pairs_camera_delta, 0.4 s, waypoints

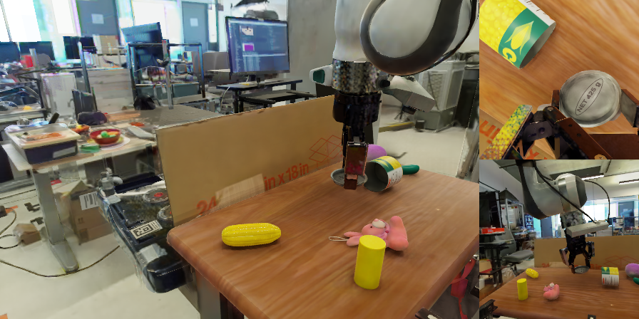R 207 32 592, 7 89 45, -24 45 -86, 65. Camera 285, -2 -94 -33

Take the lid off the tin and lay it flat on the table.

position x=-6 y=+27 z=+8 rotation rx=-7.3 ry=-6.0 rz=-0.1 grip=-40
